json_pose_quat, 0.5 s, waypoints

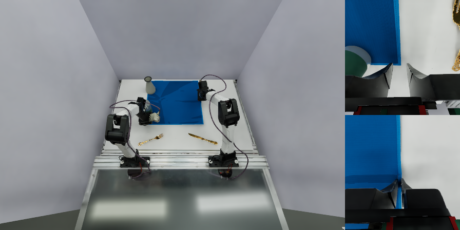R 520 -203 40, 61 -7 -79, -2 -100 7, 8. L 294 257 35, 3 -28 -96, -100 1 -4, 35. Camera -181 43 972, 50 0 -86, 0 -100 0
{"right": {"position": [0.520, -0.203, 0.040], "rotation": [0.038, 0.946, 0.002, 0.322], "gripper": 0.008}, "left": {"position": [0.294, 0.257, 0.035], "rotation": [0.087, 0.694, -0.706, 0.113], "gripper": 0.035}}

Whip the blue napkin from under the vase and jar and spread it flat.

{"right": {"position": [0.522, -0.191, 0.023], "rotation": [-0.001, 0.939, 0.006, 0.343], "gripper": 0.000}, "left": {"position": [0.297, 0.255, 0.021], "rotation": [0.098, 0.702, -0.698, 0.101], "gripper": 0.036}}
